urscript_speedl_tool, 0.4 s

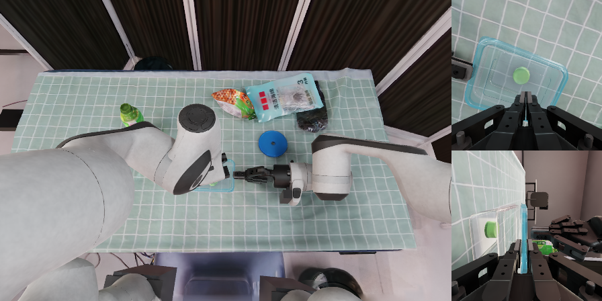R 56 744 212, -99 10 5, -10 -99 1, 8. L -45 722 223, 0 100 0, -96 0 -29, 1. Camera 831, 2 93 37, 100 -2 0

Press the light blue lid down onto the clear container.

speedl(in_tool([0.000, 0.000, 0.000, 0.00, 0.00, 0.00]), a=5) # right
rq_move(254) # right
speedl(in_tool([0.000, 0.001, 0.035, 0.00, 0.00, 0.00]), a=5) # left
rq_move(254) # left
